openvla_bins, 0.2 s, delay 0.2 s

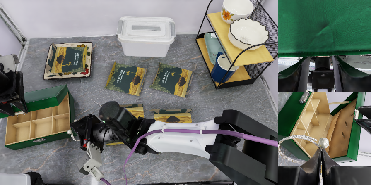R -203 110 581, -94 23 24, -33 -58 -75, 3. L -364 50 560, 0 45 89, 97 -21 11, 34. Camera 707, -1 -49 -87

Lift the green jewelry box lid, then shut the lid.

128 128 128 128 128 128 0 128 127 128 127 128 128 0
